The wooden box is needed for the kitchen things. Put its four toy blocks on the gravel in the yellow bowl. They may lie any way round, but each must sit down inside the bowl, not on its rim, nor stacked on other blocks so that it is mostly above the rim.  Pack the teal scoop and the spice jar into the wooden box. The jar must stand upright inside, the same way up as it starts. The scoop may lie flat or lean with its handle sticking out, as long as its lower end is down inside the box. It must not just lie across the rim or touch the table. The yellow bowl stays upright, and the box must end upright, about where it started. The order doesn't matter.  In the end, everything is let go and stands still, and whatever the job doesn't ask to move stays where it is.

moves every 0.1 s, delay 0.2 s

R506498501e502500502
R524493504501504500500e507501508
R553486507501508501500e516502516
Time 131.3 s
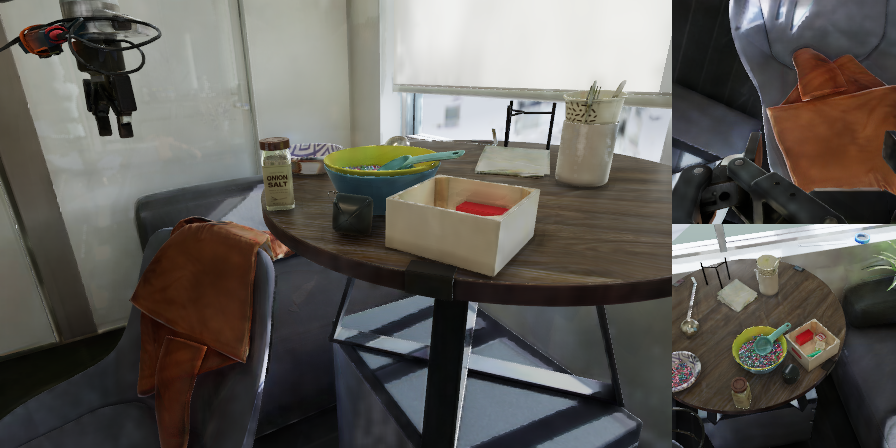C522 R398529436500600494424504565088e366443327

R589479508501512501500e527503526
R624475502501516501500e540506534
R599482498499512501500e534506529
R615481487498514501500e543509531
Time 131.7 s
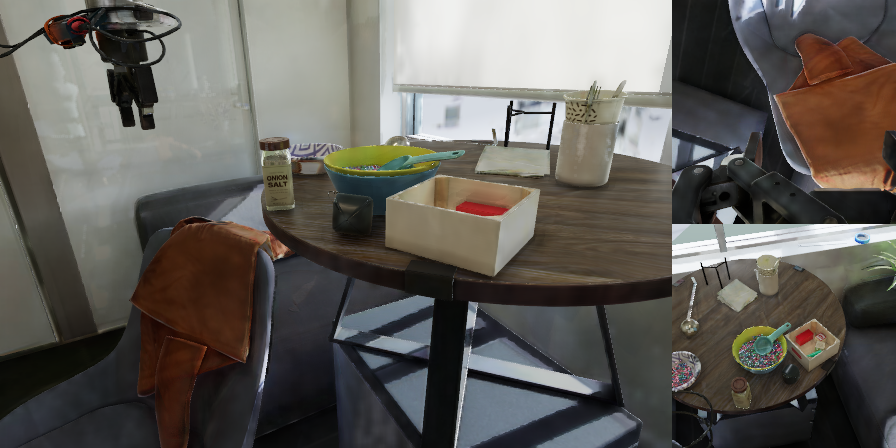C522 R418524438499600498432501573088e370443330

R634480471497517500500e552514531
R605483474497513500500e542512524
R626482453497516500500e552517522
R640483430496520499500e562522517
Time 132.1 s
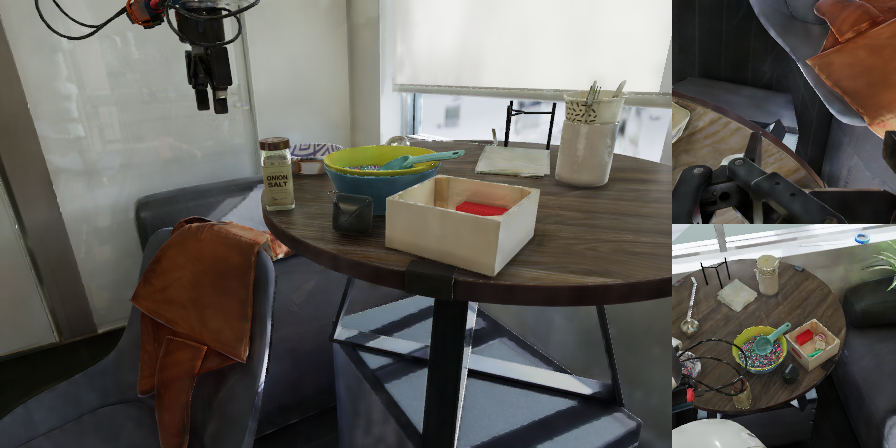C522 R455519431499600499446500584088e382446336

R607486443497515499500e550518512
R616487421496517500500e557523507
R616489401495519499500e561528502
R587491423495514499500e548523502
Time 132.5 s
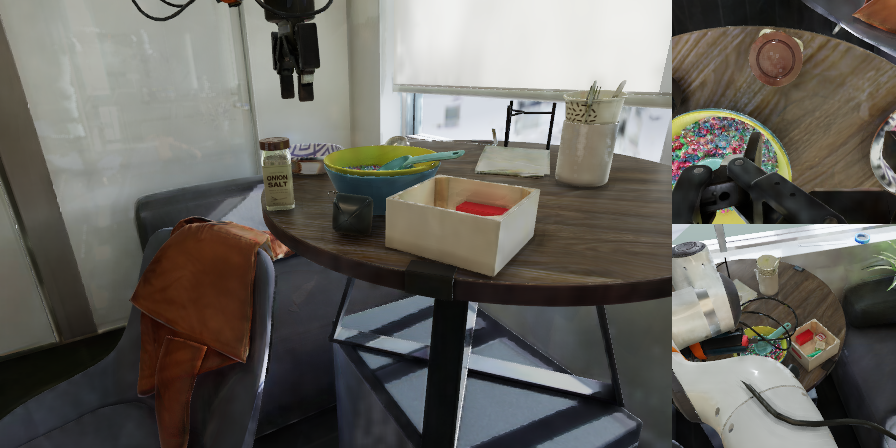C522 R488515413500600499462501592088e394449339

R587493407495515499500e550527496
R578494400494516499500e550529492
R572493392493516499500e548530489
R559494400494514500500e543528487
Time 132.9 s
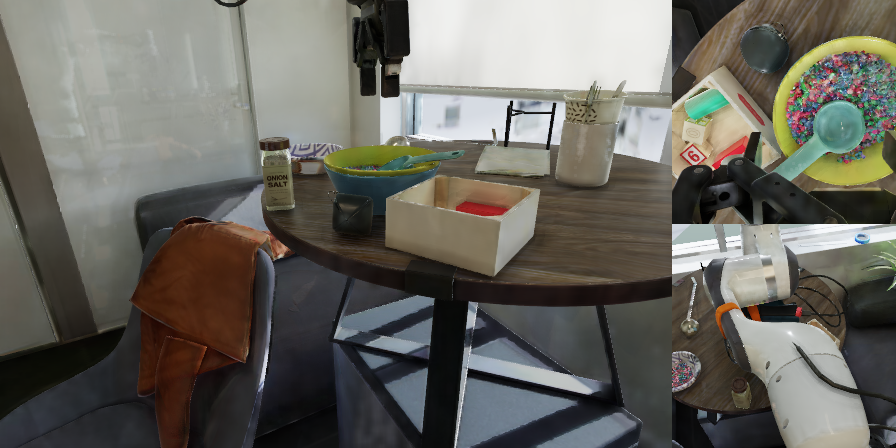C522 R520513381502600495482505598088e409456337

R539496428495509501500e533523491
R520497463496504501500e521516497
R508497489496501501500
R501496500497499501500
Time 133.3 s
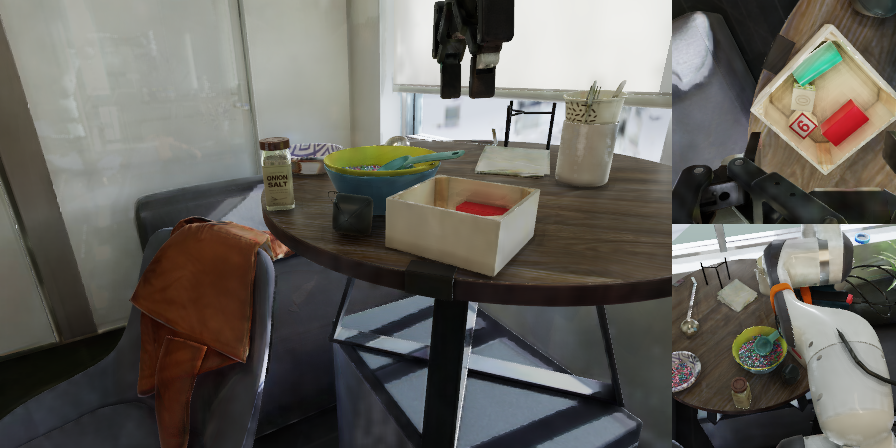C522 R534512355502600492495508600088e418461333

R498496500497499501500
R497497498497500501500
R497498496497500501500
R497499497
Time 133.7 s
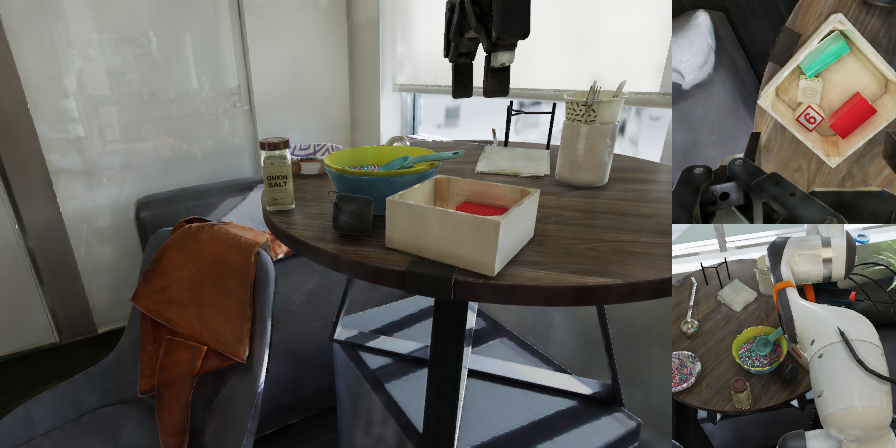C522 R536512355502600491495509599088e420463333

R498500498
hold
hold
hold
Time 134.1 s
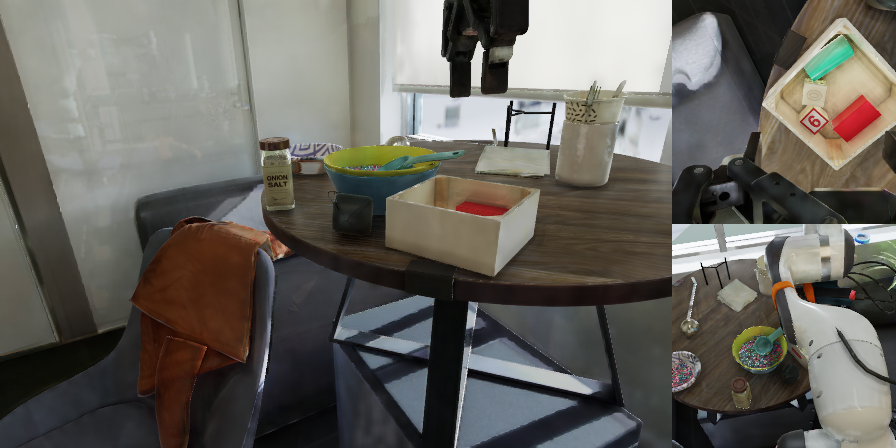C522 R535511354502599489495511599088e420463333

hold
R501509500500501500460
R502519500501501501460
R502528500501502501460
R502534501501502501469
